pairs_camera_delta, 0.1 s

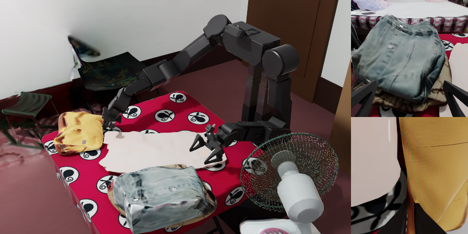R -364 50 2050, -58 69 42, -81 -45 -37, 9. L 97 159 1680, -78 58 -25, -56 -45 70, 99. Camera 1230, 0 -83 -56

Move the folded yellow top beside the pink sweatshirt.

R: position x=+4 y=+3 z=+3 rotation rx=+0.5 ry=+0.2 rz=-0.5 grip=-9
